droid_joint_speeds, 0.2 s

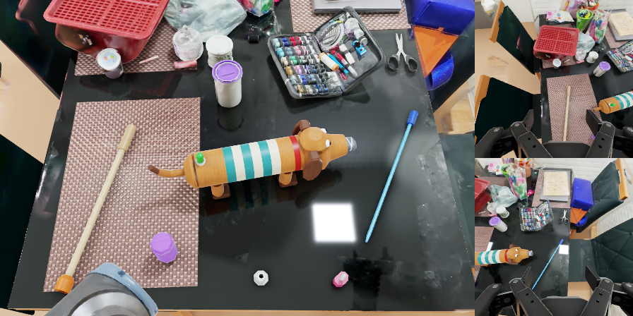R joints -75 -54 -114 -73 86 8, 377 -368 410, 49 6 -87, 10 -99 -1, 88. L joints -43 -52 -113 -85 68 47, 373 362 418, 50 -3 -86, -8 -100 -2, 87. Camera 1 -7 854, 48 3 -88, 1 -100 -2

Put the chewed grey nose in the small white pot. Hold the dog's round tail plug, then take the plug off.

[-0.48, -0.38, -0.44, 0.82, 0.89, -1.44, 0.22, 0.21, 0.08, -0.56, -0.18, -0.57, 1.41, 0.34]
